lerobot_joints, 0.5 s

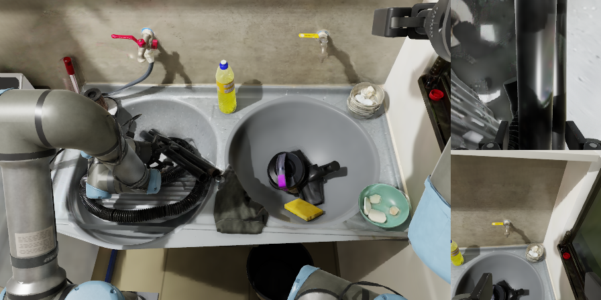R joints 69 -133 80 -90 -83 -13, 260 -229 729, 80 -18 -57, -14 -98 11, 87. L joints 90 -44 123 -195 -131 -64, 559 262 -46, 36 -65 -67, 67 -32 67, 59. Camera -109 -12 996, 55 7 -83, 6 -100 -5
{"right_j1.pos": 68.8, "right_j2.pos": -133.5, "right_j3.pos": 79.9, "right_j4.pos": -89.8, "right_j5.pos": -82.6, "right_j6.pos": -13.3, "right_grip.pos": 100, "left_j1.pos": 90.2, "left_j2.pos": -44.0, "left_j3.pos": 123.2, "left_j4.pos": -195.3, "left_j5.pos": -131.4, "left_j6.pos": -64.1, "left_grip.pos": 68}

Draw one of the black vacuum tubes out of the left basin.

{"right_j1.pos": 68.8, "right_j2.pos": -133.5, "right_j3.pos": 79.9, "right_j4.pos": -89.8, "right_j5.pos": -82.6, "right_j6.pos": -13.3, "right_grip.pos": 100, "left_j1.pos": 90.1, "left_j2.pos": -43.6, "left_j3.pos": 123.1, "left_j4.pos": -195.8, "left_j5.pos": -131.4, "left_j6.pos": -64.2, "left_grip.pos": 0}
